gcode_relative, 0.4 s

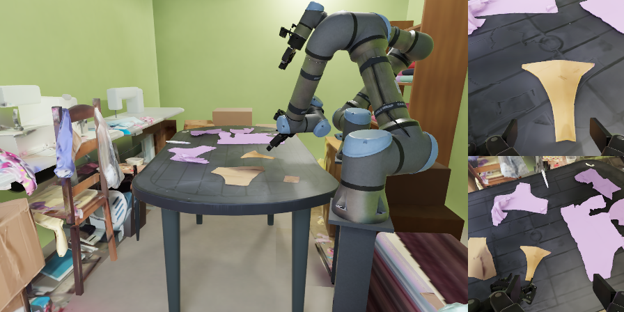R 370 -355 426, 48 2 -88, 3 -100 -1, 88. L 382 -233 50, 64 -13 -76, -18 -98 1, 88. Camera 71 1158 387, 33 -91 -26, -94 -34 0

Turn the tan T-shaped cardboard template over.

T2 G91 G1 X-0.4 Y-6.1 Z-3.5 A-0.1 B-0.4 C-0.1 S87.6
